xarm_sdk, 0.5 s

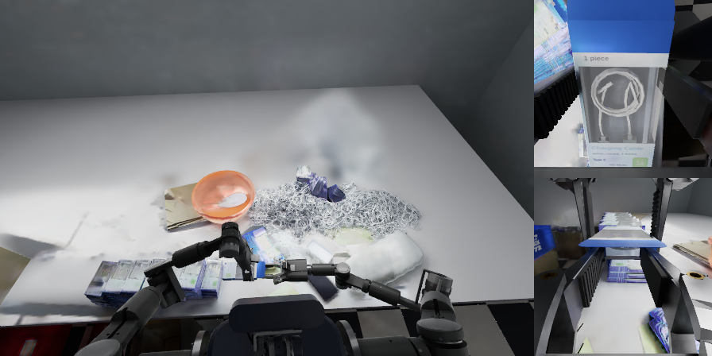R 385 27 186, 9 99 -11, 100 -9 0, 37. L 388 62 183, -1 -17 -99, -100 8 0, 69. Camera -88 20 1280, 67 -3 -74, -6 -100 -1
right.set_servo_cartesian([385.5, 26.6, 185.7, 178.1, -83.8, 86.9])
right.set_gripper_position(423)
left.set_servo_cartesian([388.5, 61.6, 182.6, 179.9, -9.7, -94.3])
left.set_gripper_position(782)

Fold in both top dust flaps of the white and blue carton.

right.set_servo_cartesian([386.2, 26.8, 185.1, 177.7, -83.7, 87.4])
right.set_gripper_position(418)
left.set_servo_cartesian([386.8, 58.7, 182.2, 179.8, -10.1, -94.3])
left.set_gripper_position(714)
